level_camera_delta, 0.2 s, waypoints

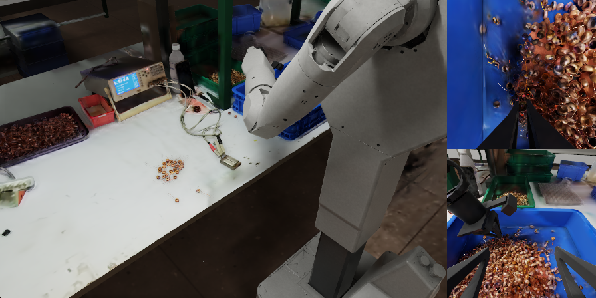R 316 683 1357, -60 39 70, 75 -4 66, 89. L 187 802 1395, 30 91 29, 68 1 -73, 11. Camera 858, 0 62 79, 100 0 0

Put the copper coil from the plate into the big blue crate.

R502503500 L504511504500500500489
